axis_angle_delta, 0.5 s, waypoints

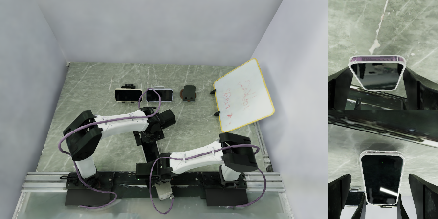R 69 14 60, 26 8 -96, -32 95 -1, 87. L 173 51 79, 31 14 -94, 32 -95 -3, 76. Camera -199 26 965, 52 -5 -85, -1 -100 5

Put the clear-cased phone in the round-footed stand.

right position: 0.0 0.0 0.0
left position: 0.1 -0.4 0.1; rotation: -0.91 -0.20 0.36 1.4; gripper: 3.5
